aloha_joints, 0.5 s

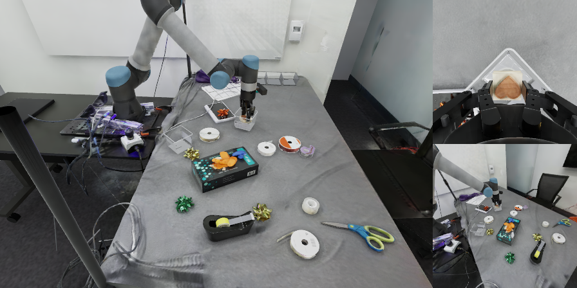R joints -191 -57 100 -133 -90 -35, 633 9 61, 0 0 -100, 39 -92 0, 47. Camera 566 -1029 683, -7 78 -62, 100 8 0
[-3.341, -0.989, 1.746, -2.325, -1.571, -0.603, 0.55]

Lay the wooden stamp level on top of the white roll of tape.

[-3.342, -0.977, 1.753, -2.344, -1.571, -0.604, 0.73]
